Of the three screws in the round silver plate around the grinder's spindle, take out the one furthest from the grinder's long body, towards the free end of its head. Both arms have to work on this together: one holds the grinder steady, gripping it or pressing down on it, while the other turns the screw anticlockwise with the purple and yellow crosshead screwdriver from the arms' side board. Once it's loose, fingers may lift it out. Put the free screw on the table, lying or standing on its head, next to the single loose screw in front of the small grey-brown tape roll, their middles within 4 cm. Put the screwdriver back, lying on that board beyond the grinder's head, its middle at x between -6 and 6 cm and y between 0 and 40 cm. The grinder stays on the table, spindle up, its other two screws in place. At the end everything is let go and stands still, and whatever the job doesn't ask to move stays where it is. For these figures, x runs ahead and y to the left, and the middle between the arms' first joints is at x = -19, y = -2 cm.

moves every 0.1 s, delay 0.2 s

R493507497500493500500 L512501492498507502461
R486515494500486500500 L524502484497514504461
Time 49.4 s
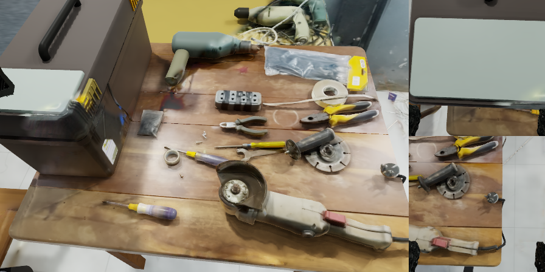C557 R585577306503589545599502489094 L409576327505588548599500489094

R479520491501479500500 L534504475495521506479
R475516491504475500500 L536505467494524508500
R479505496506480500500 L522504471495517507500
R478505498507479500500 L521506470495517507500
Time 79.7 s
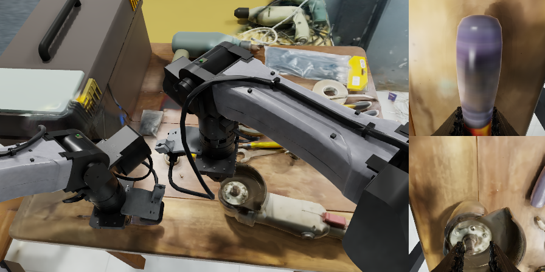C557 R500625308499600491515509598023 L449648297500600496493496400024

R505502496498500497500 L506492507504501496490
R503500496 L505493505503500497490
R501498497 L504495503
R500498498 L503497502
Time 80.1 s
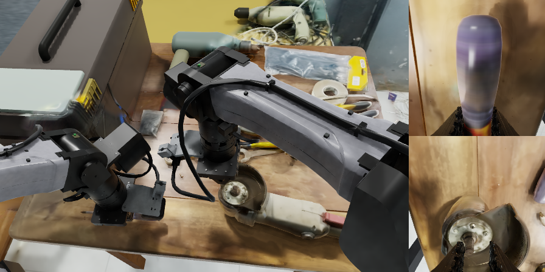C557 R502626308503599490515509598023 L451647299504600500492500400024

L502498501
L502498501
R499498501
R499499501
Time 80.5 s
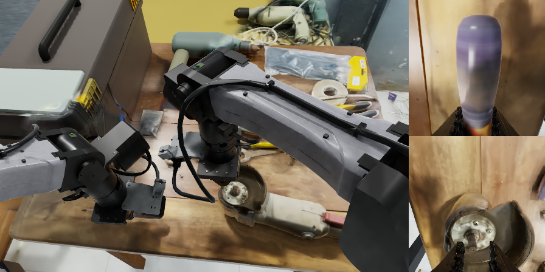C557 R502626307504599489515510598023 L451646299504600501492501400024

R499499501
R499499501
R499499501
R499499501
R499499501
R500504501 L500504499
R501509500 L500507499
R502513499 L500510499
R501516499 L500513499
R499513502502500502500 L499515498
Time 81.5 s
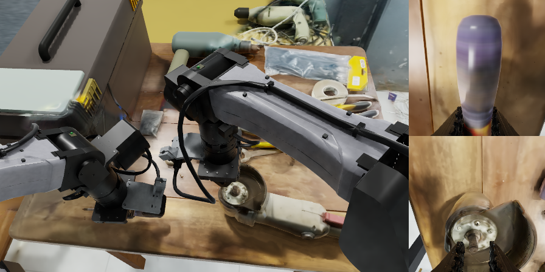C557 R503628306506599488516511598023 L452646300505600501492502400024

R497509504503500503500 L497517496
R496506505504500504500 L495518494497500502490
R496505504503500503500 L495518494497500502490
R497503504503500503500 L495516494497500502490
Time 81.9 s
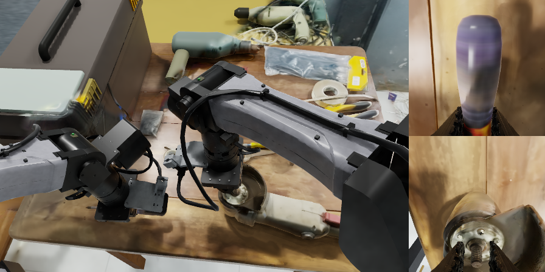C557 R504632305506599487516512598023 L453647301506600503492503400024

R496501504503500503500 L495516494497500502490
R497502503503500503500 L495515494497500502490
R498503502503500503500 L495514494497500502490
R498503502502500503500 L495514494497500502490
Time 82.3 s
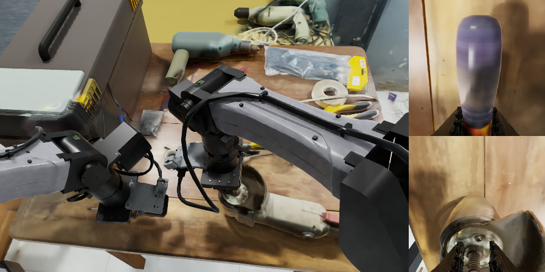C557 R503634306506599488516511598023 L453648301507600503492503400024

R497502503503500503500 L494514494497500503490
R497501504503500503500 L494514493497500503490
R498502503503500503500 L494513493497500503490
R498502502503500502500 L494512493497500503490
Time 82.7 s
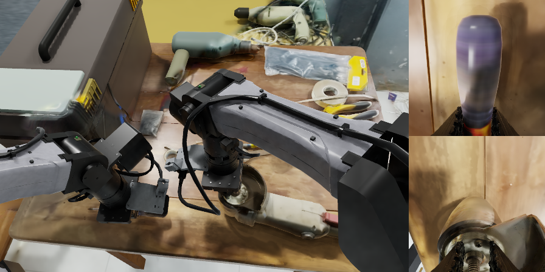C557 R504635305506599488516511598023 L453649301507600502492503400024

R498503502503500502500 L494512493497500503490
R498503502502500502500 L494512493497500503490
R498503502502500503500 L495510494498500502490
R497503502502500503500 L497505497
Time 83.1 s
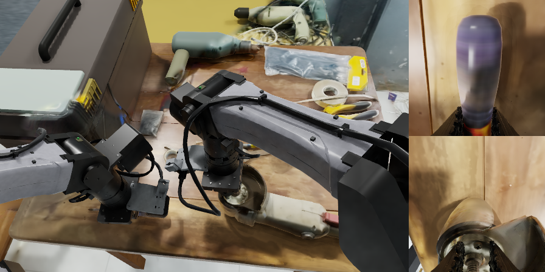C557 R504635305506599488516511598023 L452651300505600501492501400024

R498503502502500502500
R498503502502500502500
R498503502502499502500
R498503502
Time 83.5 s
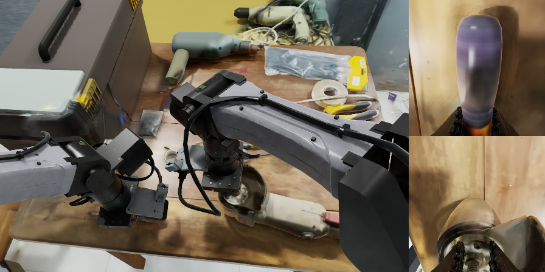C557 R504635305505599488516511598023 L452652299505600501492501400024

R498503502
R498503502
R498503502
R499503501
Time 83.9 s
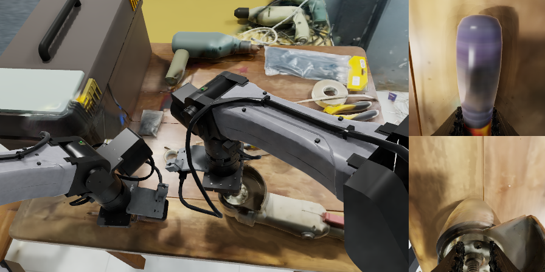C557 R504635305504599489516510598023 L452652299505600501492501400024

R499503501
R499503501
R499503501
R499503501
R499503501
R499503501
R499503501
R499503501
R499502501
R499503501500500500478 L499500500500500500525
R500503501500500500478 L499500500500500500525
R500503500500500500492 L499500500500500500521
R500503499499500500495
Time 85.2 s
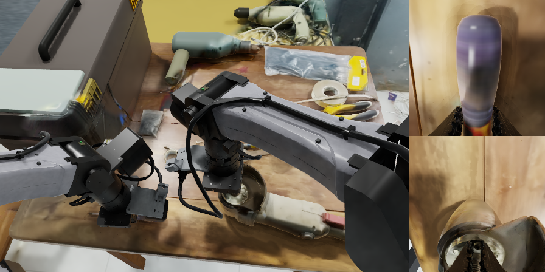C557 R503635306504599490516509598006 L452652299505600501492501400047

R500503500499500500495
R500503500499500500495
R500503499
R500503500
R500503500
R500503500
R500503500
R500503500
R500503499
R500503499
R500503500
R500503500
R500503500
R500503500
R500503500
R500503500499500499514
R500503499499500500508
R500503499499500500506
R499503496
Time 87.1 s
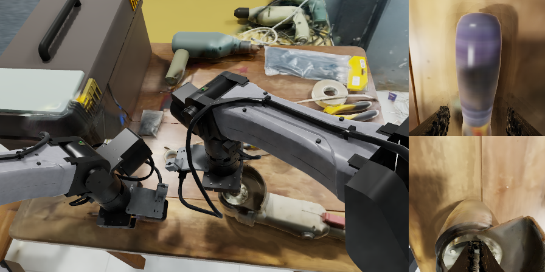C557 R503635307504600492516507598016 L451652299505600500492501400047

R500503496
R500503496
R500503496
R500503496
R500503496
R500503496
R500503496
R500502496
R500502496
R500503496
R500503496
R500503496
R500502496
R500502496
R500503496
R500503496
R500504496
R500505496
R500505496
R500505496
R500505496
R500505496
R500505496
R500505496
R500505496
R500505496
R500505496
R500505496
R500505496
R500505496
R500505496
R500505496498500500486
R500505496498500500486
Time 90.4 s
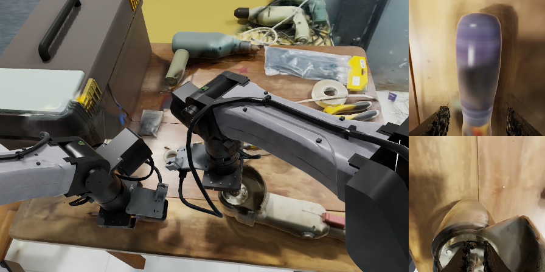C557 R503635307504600491516508598014 L451652299505600501492501400047

R500505498499500499495
R501505499499500499495
R501505499499500499495
R501505499
R501505499
R501505499
R501505499
R501505499
R501505499
R501505499
R501505499
R501505499
R501505499
R501505499
R501505499
R501505499
R500501500 L499486499500500500512
R500498501 L498473499500500500512
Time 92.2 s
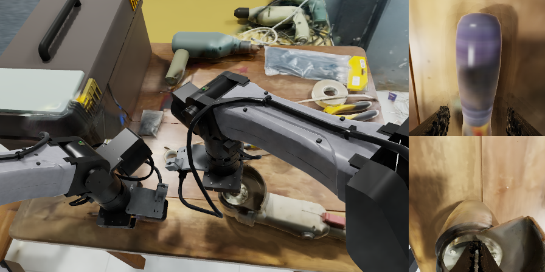C557 R503635306503599490516509598006 L451652299505600501492501400047

R500496501 L495459498499500501507
R499494502 L492452498
R498492503 L488456495497500502500
R498489503 L482459490497494501500
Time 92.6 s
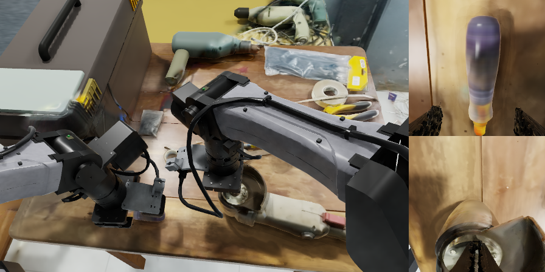C557 R503635306503599490516509598006 L452642301508600504493505400059

R498485503 L479459488497489499500
R498485503 L482466489498488498500
R498480504 L482465490498485496500
R498475504 L480466489498483494500
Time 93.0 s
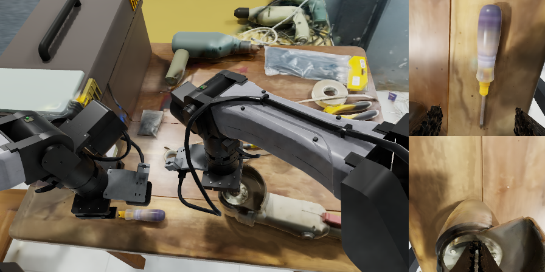C557 R503635306505599489516511598006 L447630300509599507499508400059

R498475504 L484470491498484494500
R498478503 L482468490499483493500
R498482503 L481467490498483493500
R499485501 L485474492498486494500
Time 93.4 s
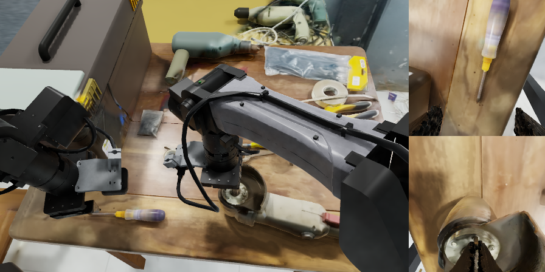C557 R503633307505599489516510598006 L440621299513598512514510401059

R500485500 L485474491498487494500
R500486500 L486478490498488494500
R501487499 L487480492498488494500
R504491496 L490480493499490494500
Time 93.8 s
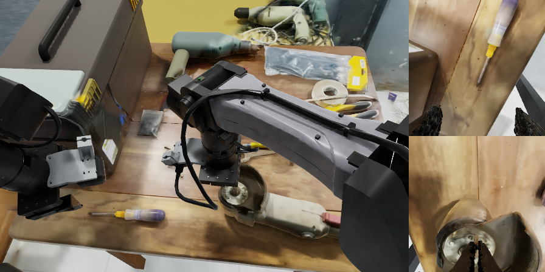C557 R502631308503600491516508598006 L433613298516597516529511405059

R505495495 L492483494498492494500
R503497495 L492484495499493495500
R501497497 L495486495499495495500
R500497499 L497487495500497496500
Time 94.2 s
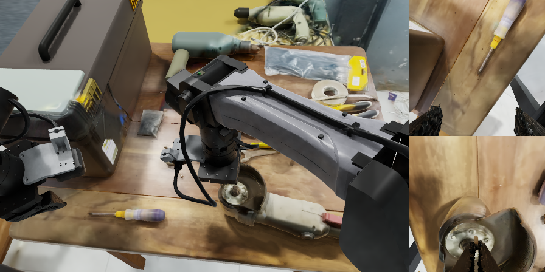C557 R502630307504599490516509598006 L429609297518597518540510409059

R500497500 L498487496500497496500
R499497500 L498488497500497496500
R499498500 L497488497500497496500
R499498501 L497488497500498496500
